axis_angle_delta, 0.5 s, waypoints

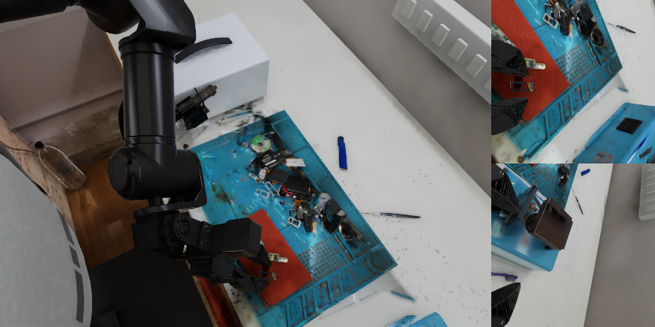R 372 -434 190, 73 35 -59, 40 -91 -4, 92. L 318 -81 30, 54 -37 -76, -58 -82 -1, 27. Camera 219 -189 710, 23 43 -87, 89 -46 0

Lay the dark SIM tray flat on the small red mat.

left position: -3.3 3.7 7.4; rotation: 0.54 0.84 0.06 5.6; gripper: 2.8
